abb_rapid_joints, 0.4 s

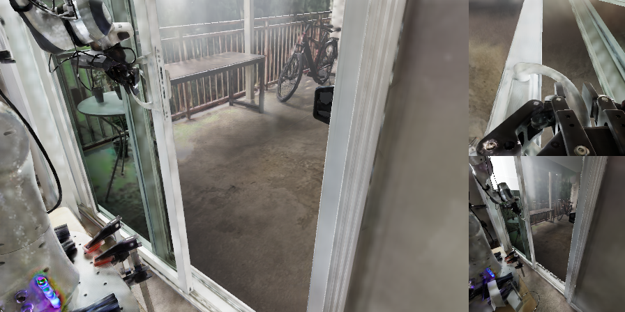R joints 6 0 39 -132 -21 152 44, 429 415 241, 37 14 -92, -34 94 1, 26. Camera 13 -566 508, 58 67 -46, 74 -67 -3
MoveAbsJ [6.4,0.2,39.1,-132.5,-21.2,152.4,44.1], vmax, fine, tool0;
g_MoveTo 26.5;

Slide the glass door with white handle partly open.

MoveAbsJ [4.7,-11.6,31.3,-144.7,-11.8,155.6,32.0], vmax, fine, tool0;
g_MoveTo 0.0;
